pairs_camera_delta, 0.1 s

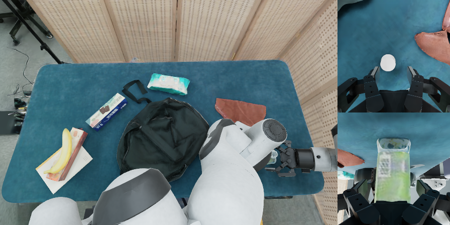R 405 187 759, -90 6 44, -11 92 -37, 84. L 302 169 803, 3 37 93, 67 -70 25, 50. Camera 856, -1 -38 -93

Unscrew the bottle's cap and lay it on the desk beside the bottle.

R: position x=+31 y=-1 z=-12 rotation rx=-0.5 ry=-0.4 rz=-0.9 grip=+1 | L: position x=-18 y=-21 z=-55 rotation rx=-0.2 ry=-1.1 rz=+1.0 grip=-1
